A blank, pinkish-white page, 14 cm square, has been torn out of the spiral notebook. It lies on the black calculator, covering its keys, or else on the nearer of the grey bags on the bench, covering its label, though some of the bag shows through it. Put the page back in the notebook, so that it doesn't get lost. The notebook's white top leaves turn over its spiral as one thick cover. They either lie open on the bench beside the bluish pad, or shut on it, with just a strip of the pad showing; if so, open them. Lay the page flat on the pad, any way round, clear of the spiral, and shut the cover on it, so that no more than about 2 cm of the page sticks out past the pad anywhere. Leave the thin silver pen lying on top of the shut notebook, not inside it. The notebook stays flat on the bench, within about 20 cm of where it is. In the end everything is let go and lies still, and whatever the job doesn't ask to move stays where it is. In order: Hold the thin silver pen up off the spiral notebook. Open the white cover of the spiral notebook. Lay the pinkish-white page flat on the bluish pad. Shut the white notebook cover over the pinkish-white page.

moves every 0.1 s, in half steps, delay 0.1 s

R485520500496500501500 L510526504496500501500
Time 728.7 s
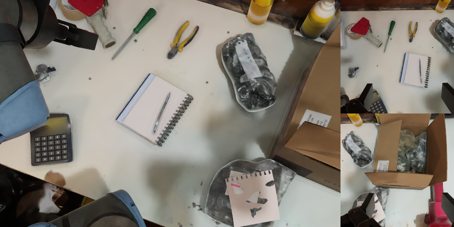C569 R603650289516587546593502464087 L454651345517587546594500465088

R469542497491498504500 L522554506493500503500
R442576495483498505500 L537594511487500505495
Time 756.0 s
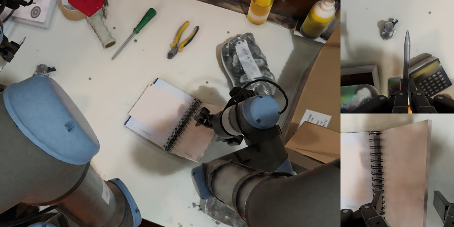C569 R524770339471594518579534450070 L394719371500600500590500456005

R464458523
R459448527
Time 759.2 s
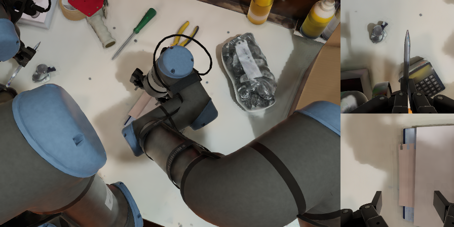C569 R485758362477596514582527449070 L412726369500600499589500454005

R563390441487496479500 L631552483500504500496
R569392434488496481500 L633554482
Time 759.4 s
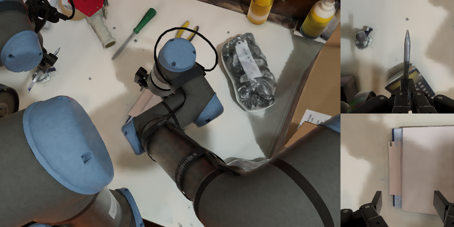C569 R491748356484598510584519450070 L424731367500600499588500453005

R572398431488498481500 L633554484502504499496
R576406427492496486500 L635556481500504500496
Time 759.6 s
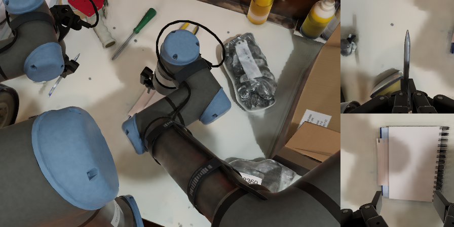C569 R496741351488599507585514450070 L433735366500600500588500453005

R582410425496494489500 L635556481500504500496
R587418420498490494505 L633556482500504500496
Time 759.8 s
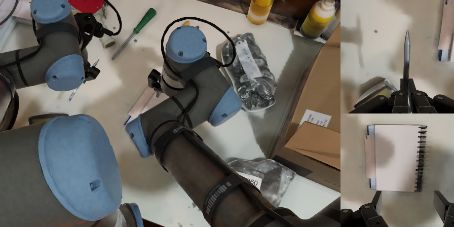C569 R503733344492600504587509451070 L446740364500600500587500451005

R588422418499490496505 L633556482
R589428415499492496508 L635556481500504500496
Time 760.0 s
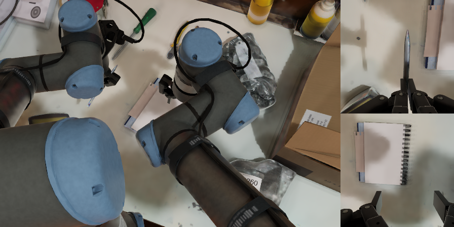C569 R512726336493600503589507454075 L458745363500600500587500450005

R589430415499492496500 L635556481500504500496
R591432415498492494505 L632556480500506500496
